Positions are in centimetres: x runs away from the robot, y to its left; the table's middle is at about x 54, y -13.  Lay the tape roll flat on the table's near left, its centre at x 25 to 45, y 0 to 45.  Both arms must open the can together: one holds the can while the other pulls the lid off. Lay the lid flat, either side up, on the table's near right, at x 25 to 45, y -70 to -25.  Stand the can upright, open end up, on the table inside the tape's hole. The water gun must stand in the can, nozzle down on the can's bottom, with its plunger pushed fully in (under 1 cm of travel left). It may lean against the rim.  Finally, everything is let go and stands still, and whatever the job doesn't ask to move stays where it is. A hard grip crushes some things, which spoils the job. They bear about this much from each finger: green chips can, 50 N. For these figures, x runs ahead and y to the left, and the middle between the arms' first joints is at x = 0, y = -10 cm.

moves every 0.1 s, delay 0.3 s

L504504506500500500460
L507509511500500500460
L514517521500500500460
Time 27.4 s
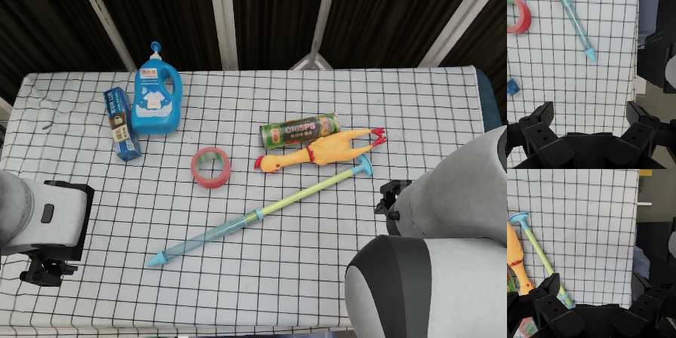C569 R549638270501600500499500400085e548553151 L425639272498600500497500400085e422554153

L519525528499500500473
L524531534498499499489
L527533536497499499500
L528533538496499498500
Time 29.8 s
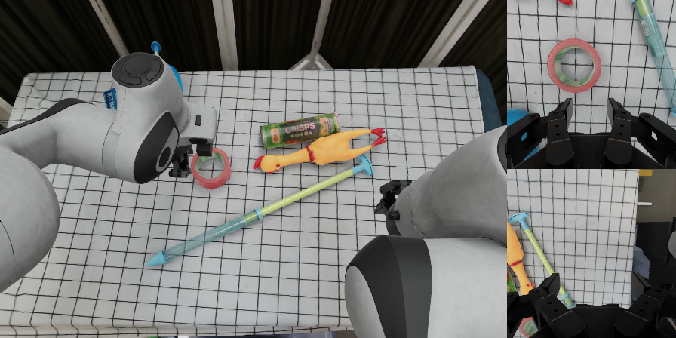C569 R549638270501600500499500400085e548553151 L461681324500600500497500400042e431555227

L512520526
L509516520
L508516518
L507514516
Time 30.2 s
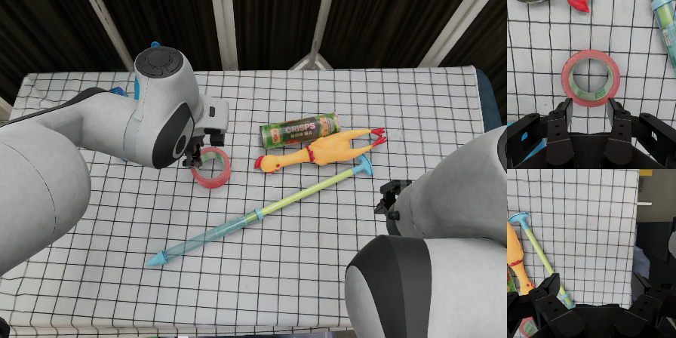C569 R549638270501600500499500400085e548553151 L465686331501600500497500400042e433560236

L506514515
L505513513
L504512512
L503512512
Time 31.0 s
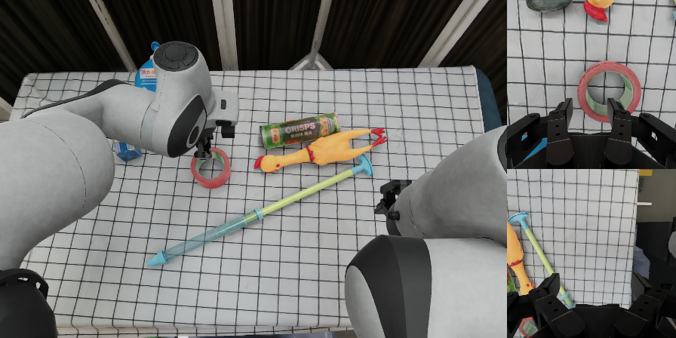C569 R549638270501600500499500400085e548553151 L469690337501600500497500400042e435565242

L499507505
L498506504
L498506503
L498506503
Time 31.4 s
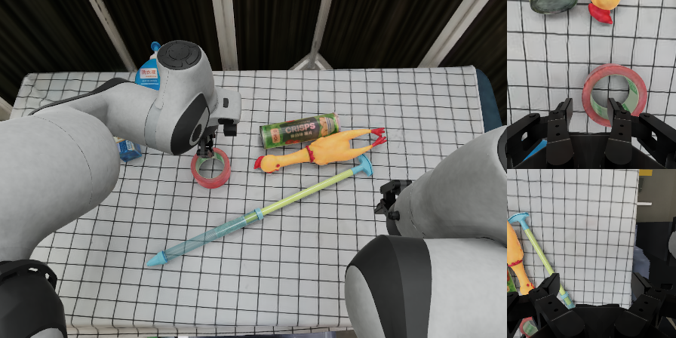C569 R549638270501600500499500400085e548553151 L470692339501600500497500400042e435566244

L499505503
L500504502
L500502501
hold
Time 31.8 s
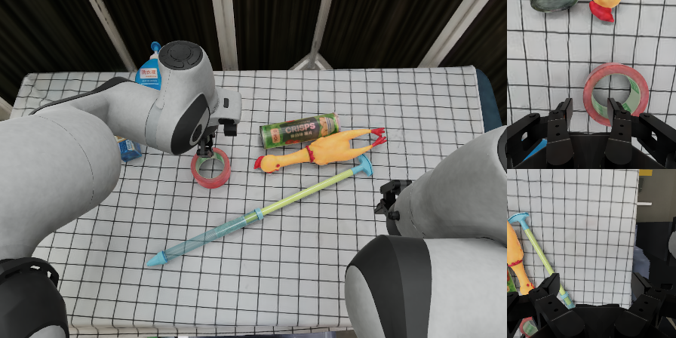C569 R549638270501600500499500400085e548553151 L469692339500600501497501400042e435567244

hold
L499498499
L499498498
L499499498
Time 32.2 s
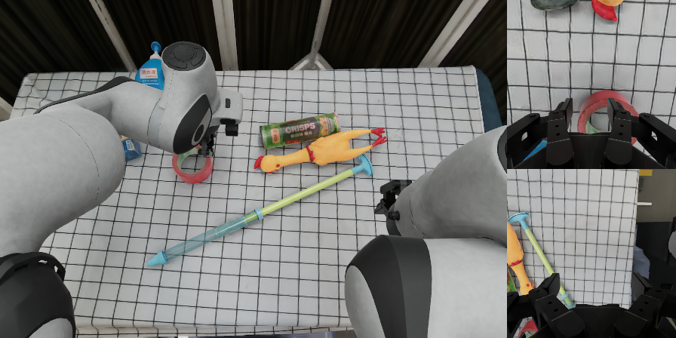C569 R549638270501600500499500400085e548553151 L470693340500600501497501400042e436568245

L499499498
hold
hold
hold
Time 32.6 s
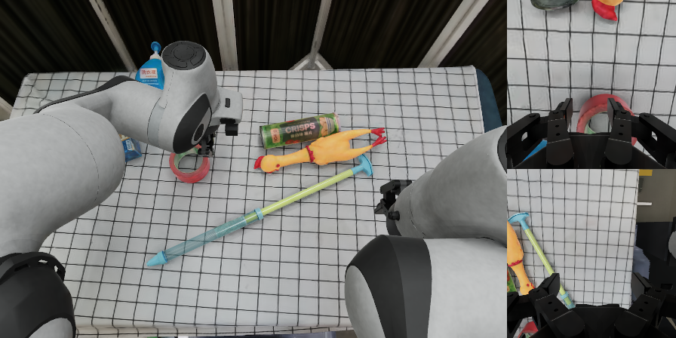C569 R549638270501600500499500400085e548553151 L469693340499600500497500400042e435568245

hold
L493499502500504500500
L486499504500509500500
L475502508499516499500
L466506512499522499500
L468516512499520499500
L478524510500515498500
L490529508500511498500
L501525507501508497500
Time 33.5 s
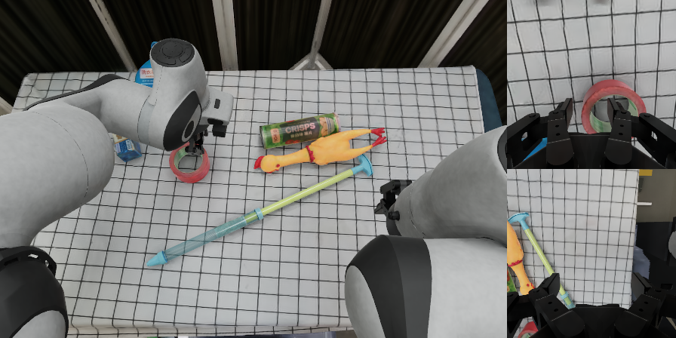C569 R549638270501600500499500400085e548553151 L460694342498600500481500402042e433568246

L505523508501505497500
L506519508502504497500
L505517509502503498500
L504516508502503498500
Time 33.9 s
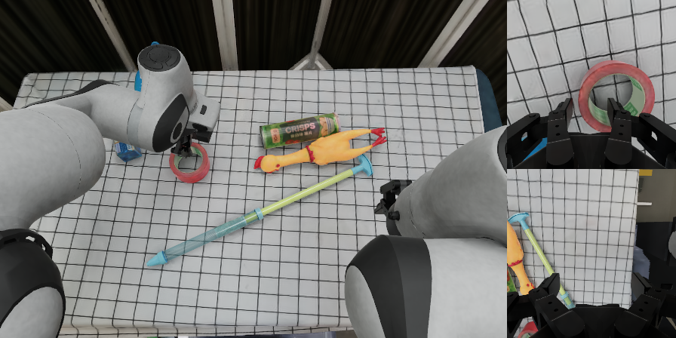C569 R549638270501600500499500400085e548553151 L457700342498600498474498403042e431571249

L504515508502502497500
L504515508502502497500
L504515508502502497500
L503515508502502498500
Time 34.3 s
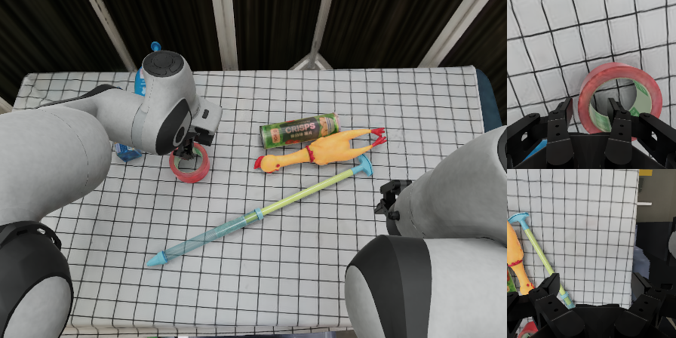C569 R549638270501600500499500400085e548553151 L457704342498600498473498404042e432573251

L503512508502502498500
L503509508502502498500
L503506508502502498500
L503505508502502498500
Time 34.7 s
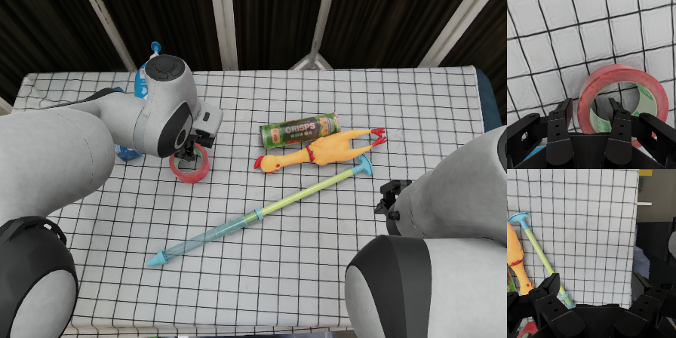C569 R549638270501600500499500400085e548553151 L457707342498600498473497404042e432574252

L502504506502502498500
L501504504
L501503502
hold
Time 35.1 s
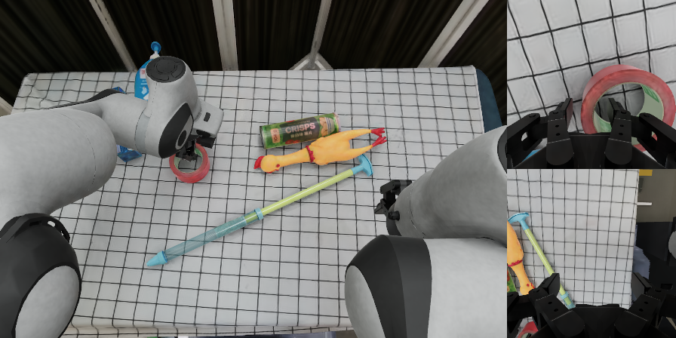C569 R549638270501600500499500400085e548553151 L458708343499600500472499404042e432575253

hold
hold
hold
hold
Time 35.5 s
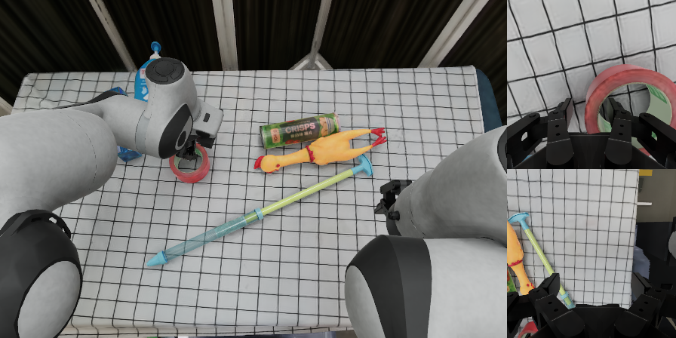C569 R549638270501600500499500400085e548553151 L458709344500600500471500404042e431576253

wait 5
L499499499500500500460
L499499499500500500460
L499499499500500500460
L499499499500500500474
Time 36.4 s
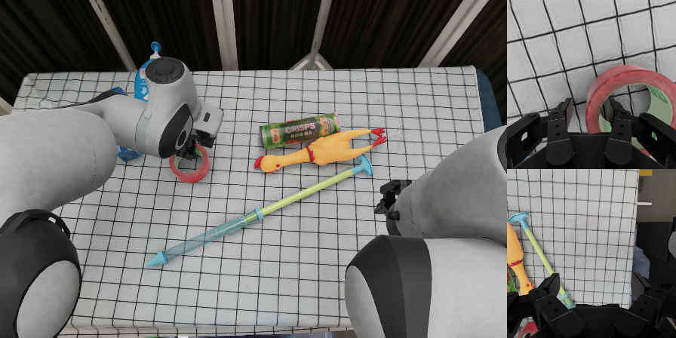C569 R549638270501600500499500400085e548553151 L458708344500600500471500404041e431576253

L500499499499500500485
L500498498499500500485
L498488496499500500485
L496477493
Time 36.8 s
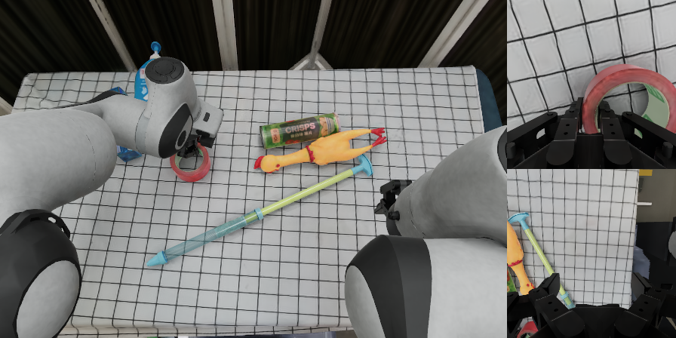C569 R549638270501600500499500400085e548553151 L458708344500600500471500404015e431575253

L489473481
L483472469
L478478458
L475485451
L476490449
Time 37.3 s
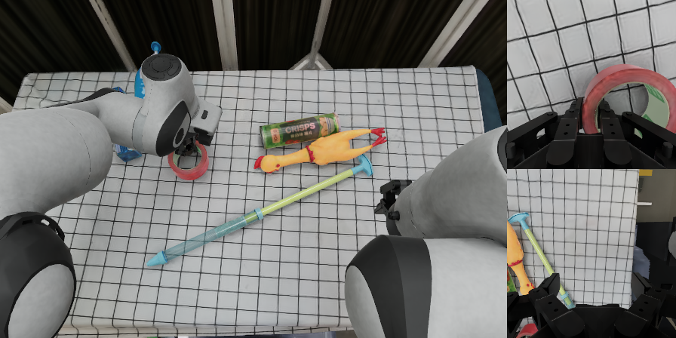C569 R549638270501600500499500400085e548553151 L456704343500600501471501404015e430573251

L477493450
L478494451
L479493453
L479492454
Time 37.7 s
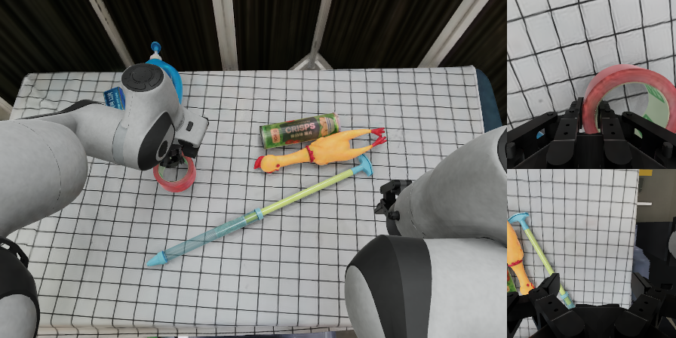C569 R549638270501600500499500400085e548553151 L448702332498600499470498405015e427566244

L479491455501498498490
L486491466501498498490
L487494468501498498490
L489496472502498498490
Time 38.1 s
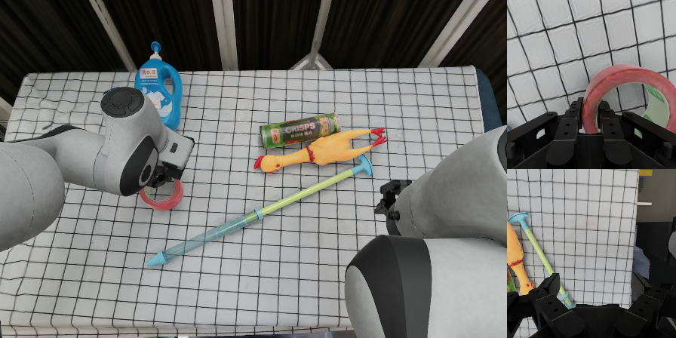C569 R549638270501600500499500400085e548553151 L441703320498600499470498405015e425561238

L490498473502498498490
L493498478501498498490
L495500483
L497502488
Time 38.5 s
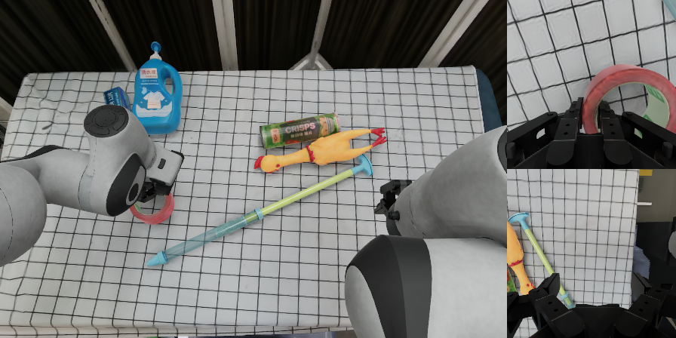C569 R549638270501600500499500400085e548553151 L436703313498600499470499405015e424558234

L498504492
L497505493
L497506493
L496508494
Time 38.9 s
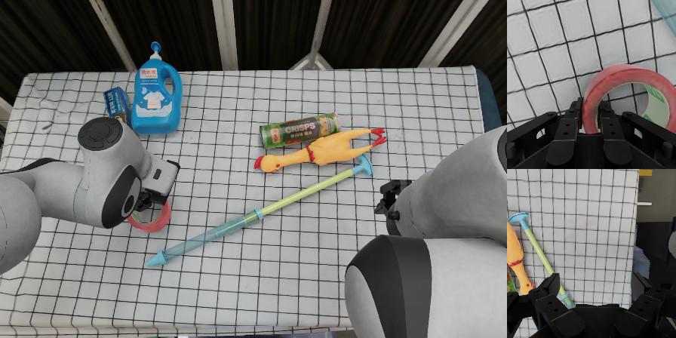C569 R549638270501600500499500400085e548553151 L435705309499600499470499405015e423557233

L496509495
L497509496
L498507497
L498505499
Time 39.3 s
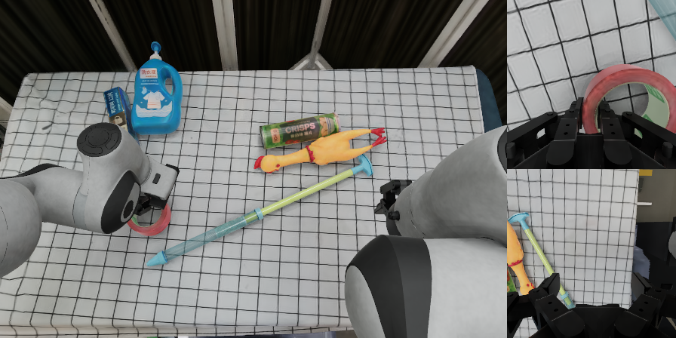C569 R549638270501600500499500400085e548553151 L434706308499600499470499405015e423557233

L499504499
L498503500
L498503500
L499503499
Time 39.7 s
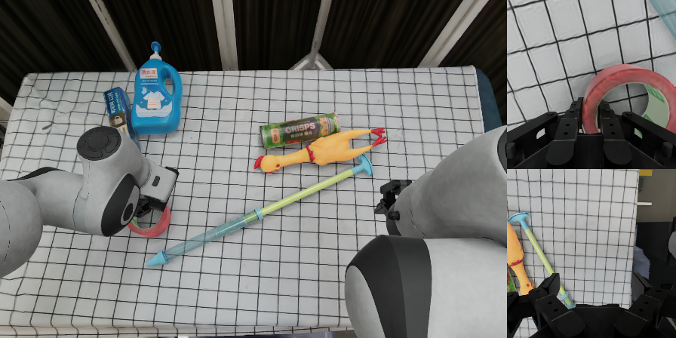C569 R549638270501600500499500400085e548553151 L434707307499600499470499405015e423558234

L500502499
L502501499
L502500500
L502499500
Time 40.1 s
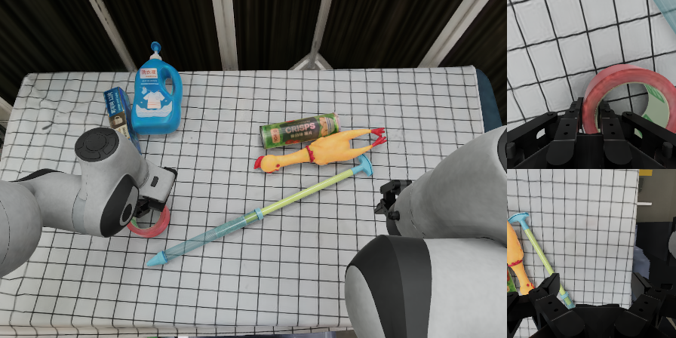C569 R549638270501600500499500400085e548553151 L433708307500600500471500404015e423558234

hold
hold
hold
hold
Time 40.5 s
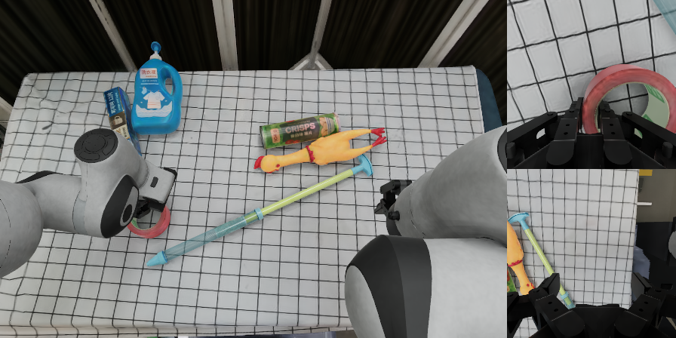C569 R549638270501600500499500400085e548553151 L434708307500600500472500404015e423558234

hold
hold
L500499500500500500540
L500499500500500500540
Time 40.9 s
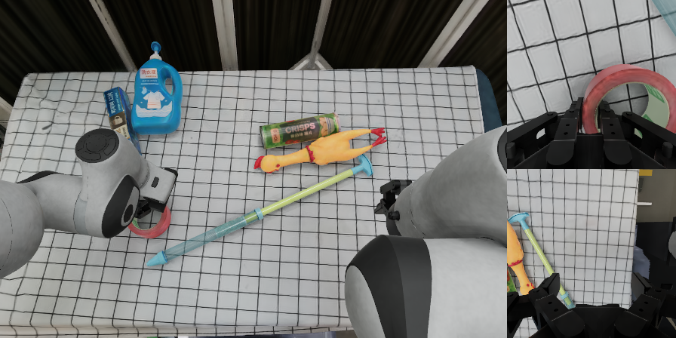C569 R549638270501600500499500400085e548553151 L434708307500600500471500404015e423558234

L501486501500500500540
L502473501500500500540
L513459506500499501540
L523449509499498502534
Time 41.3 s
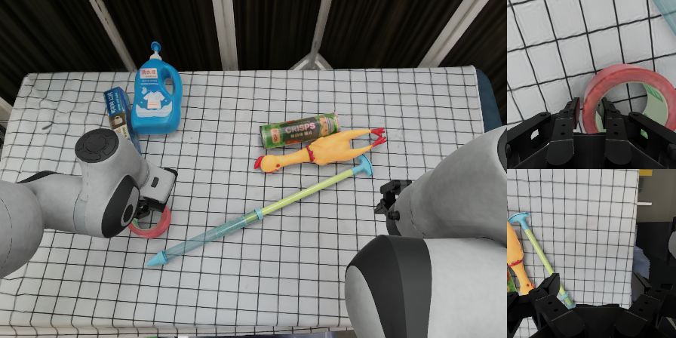C569 R549638270501600500499500400085e548553151 L434708307500600500472500404038e423557233

L534457513499496502521
L541469517499493503507
L544483518498492503500
L543494520498492503500
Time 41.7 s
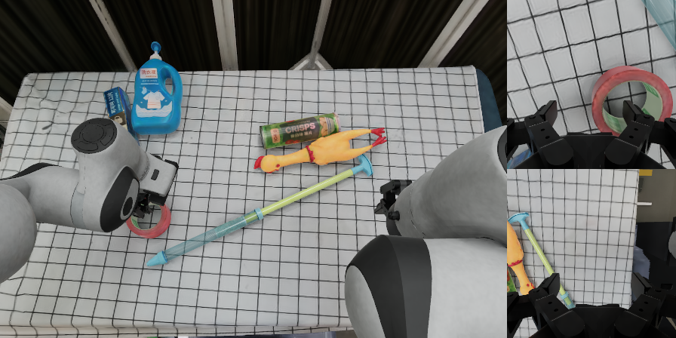C569 R549638270501600500499500400085e548553151 L438697310500600501472501404084e425555228

L540499522497492504500
L538502525497492505500
L537504527497492506500
L537504529498493506500
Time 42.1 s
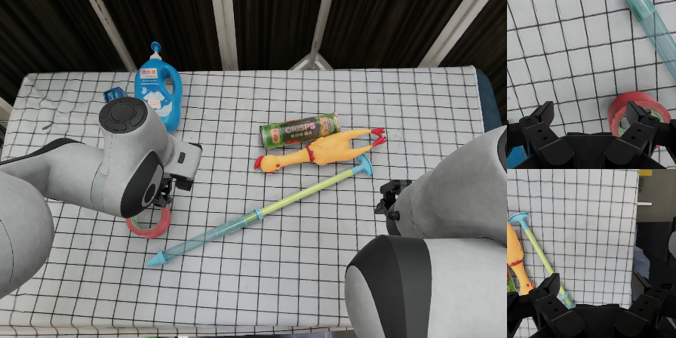C569 R549638270501600500499500400085e548553151 L453691315499600502479502402084e429554227

L537503530498493506500
L536502530499493506500
L536502530499492507500
L535502530499492507500
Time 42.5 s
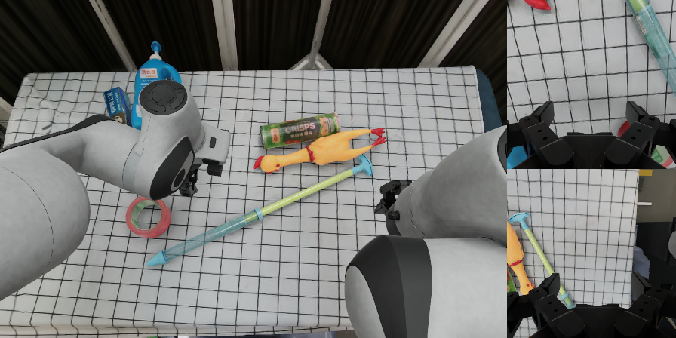C569 R549638270501600500499500400085e548553151 L466690320498600501485500401084e433557232

L535502531499492508500
L535502532499492508500
L534502533500492508500
L534502534500492508500
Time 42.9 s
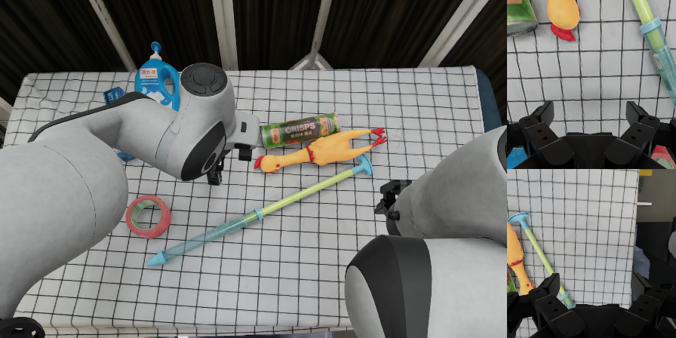C569 R549638270501600500499500400085e548553151 L480689326496600500492499400084e438562237

L533502534500492508500
L533501534500492508500
L533501535501492508500
L533501535501491508500
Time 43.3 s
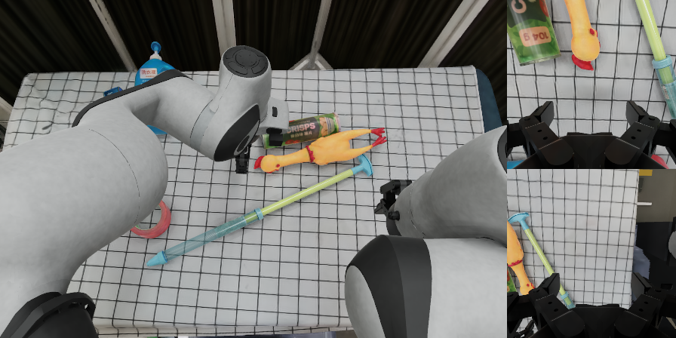C569 R549638270501600500499500400085e548553151 L493688332494600498498498400084e445568242

L533501536501491508500
L533501536501491509500
L530502536502491509500
L526502534502492508500
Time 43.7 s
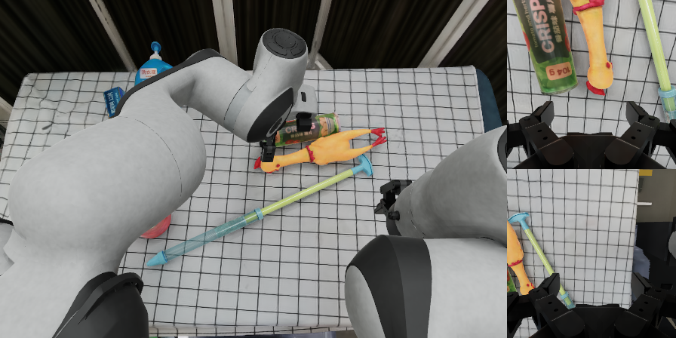C569 R549638270501600500499500400085e548553151 L506686338492600497505497400084e452577248

L520503531502493508500
L508504526502494507500
L504503524503494507500
L500502522503494506500
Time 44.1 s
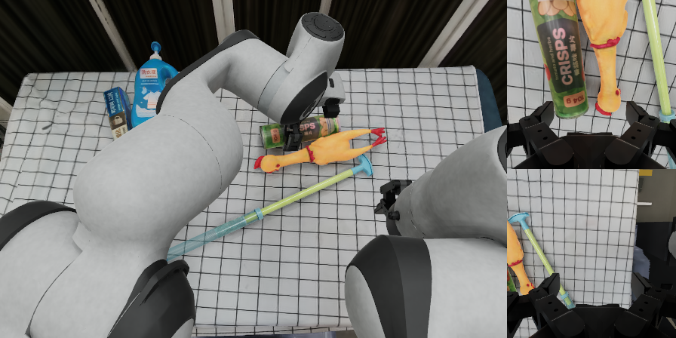C569 R549638270501600500499500400085e548553151 L518685344489599496509497401084e458587252

L500500520503494507500
L499500518502494507500
L499500517502494507500
L498501517503495506500
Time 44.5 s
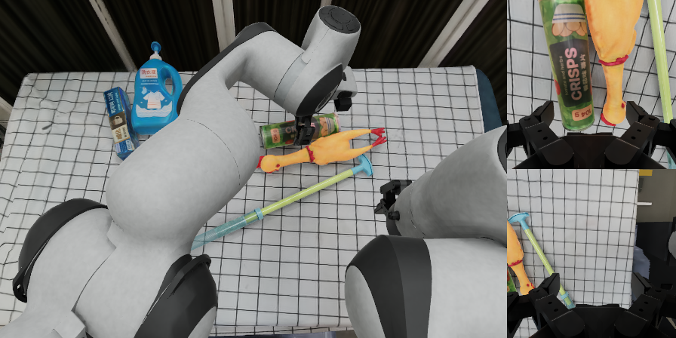C569 R549638270501600500499500400085e548553151 L522686347488599495512497401084e462595254

L498502517503495506500
L497502516503494506500
L493502514503494506500
L491502513503495506500
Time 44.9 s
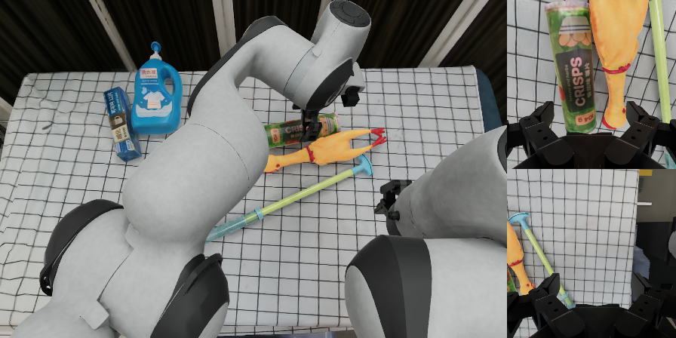C569 R549638270501600500499500400085e548553151 L526685349488599495513497401084e465601255

L488502512503495506500
L487501510502495506500
L486500510502496506500
L486500509502496505500
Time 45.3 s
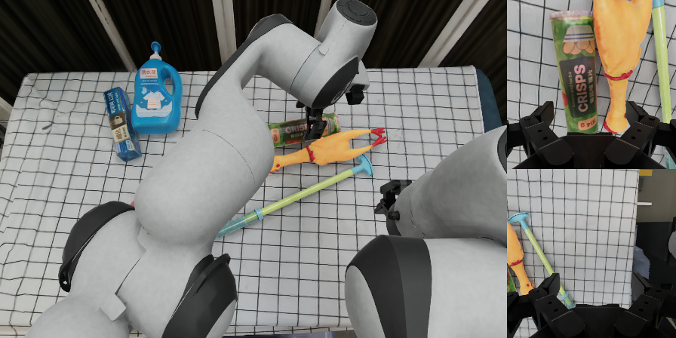C569 R549638270501600500499500400085e548553151 L527686350487599495514497401084e466606256

L489501509503496504500
L493501506502497502500
L496500503
L498499502
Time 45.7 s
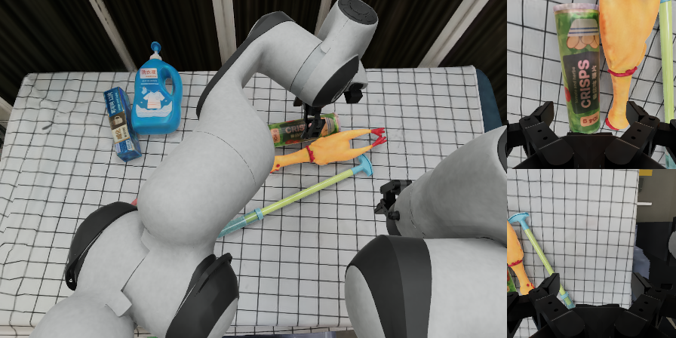C569 R549638270501600500499500400085e548553151 L525686352484599496516499401084e467608256

L499498501
hold
hold
L501501498
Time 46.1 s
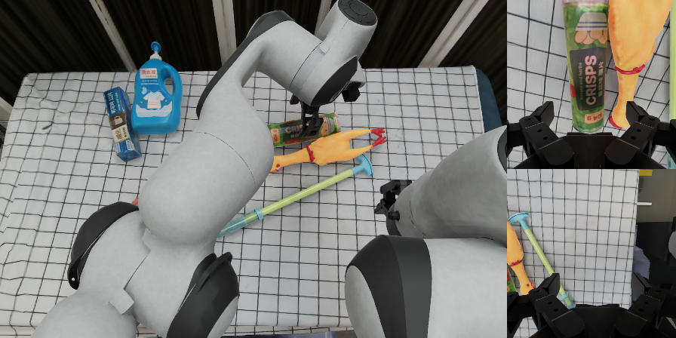C569 R549638270501600500499500400085e548553151 L524686353482598497518500402084e467609257

L501501498
L501501498
hold
hold
hold
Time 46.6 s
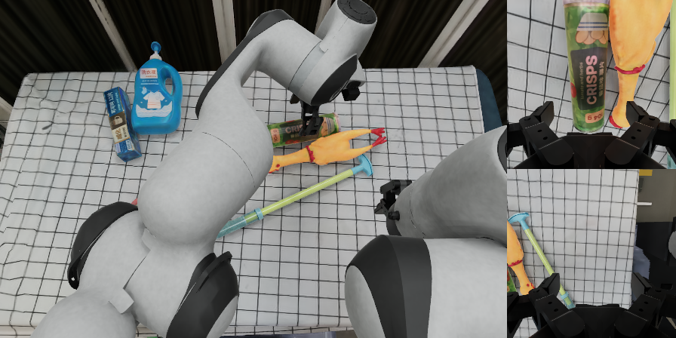C569 R549638270501600500499500400085e548553151 L524686353483598497518500402084e467609257

hold
L498507500500501501493
L497514501500500501493
L497525502500500500494
L496534504
L498528505
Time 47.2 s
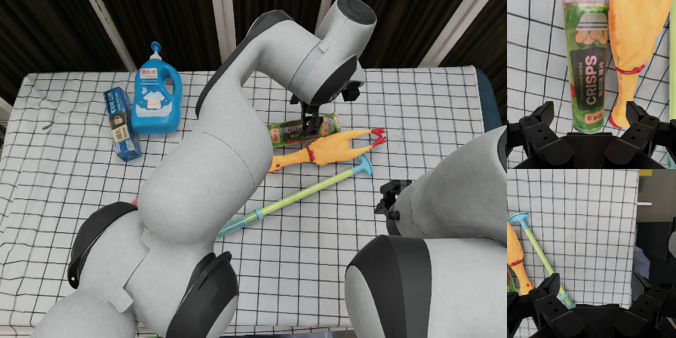C569 R549638270501600500499500400085e548553151 L524687353482598497518500402078e467610257

L499527505
L501524504
L502522504
L502515504
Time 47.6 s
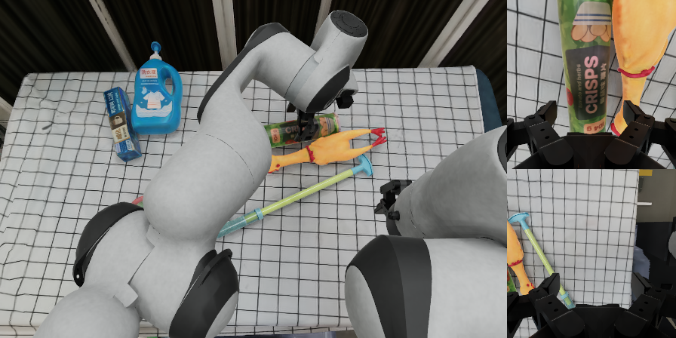C569 R549638270501600500499500400085e548553151 L522696353482598495518498402078e466613258

L502513504
L502511505
L502511505
L502511505
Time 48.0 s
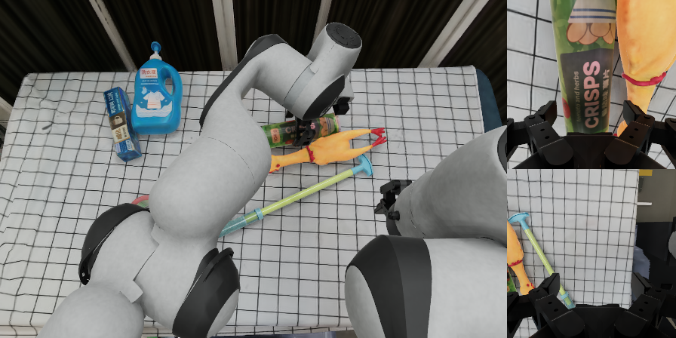C569 R549638270501600500499500400085e548553151 L522702352482598495518498402078e467615258

L502511506
L502510506
L502510506
L502508506
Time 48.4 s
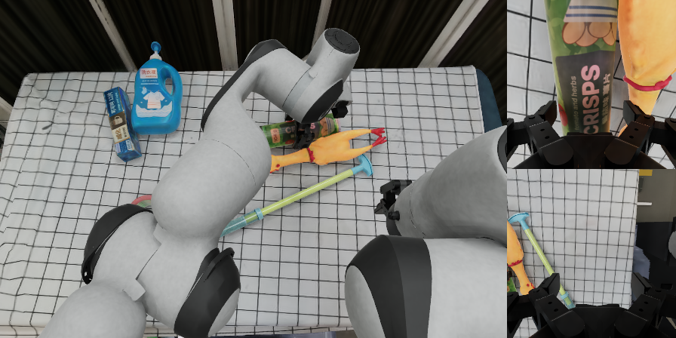C569 R549638270501600500499500400085e548553151 L522705352482598495518498402078e467617259

L502506506
L502505506
L502503506
L503503506
